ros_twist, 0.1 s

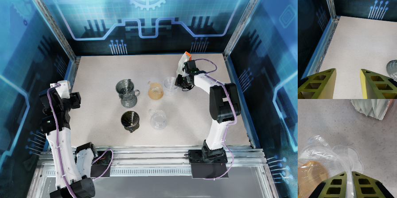R 434 -183 70, 40 31 -86, -17 -90 -40, 5. L 249 372 268, 81 15 -57, 17 -98 0, 35. Camera -157 -12 941, 49 2 -87, -1 -100 -2

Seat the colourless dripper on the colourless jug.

right_twist: {linear: {x: -0.133, y: -0.075, z: 0.109}, angular: {x: -0.02, y: 0.05, z: 0.01}}
right_gripper: {position: 0.000}
left_twist: {linear: {x: 0.000, y: 0.000, z: 0.000}, angular: {x: 0.00, y: 0.00, z: 0.00}}
left_gripper: {position: 0.036}
